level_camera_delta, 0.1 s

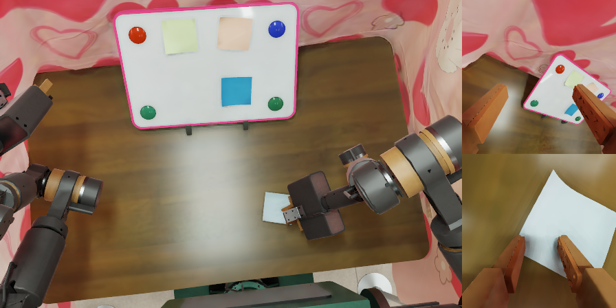R 144 1112 40, -47 87 -16, -33 -1 94, 26. L -351 760 244, 11 65 75, 82 -49 30, 53. Camera 1132, 0 98 17, 100 0 0

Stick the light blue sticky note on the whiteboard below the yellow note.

R503500496500500500501 L500500500500500500499
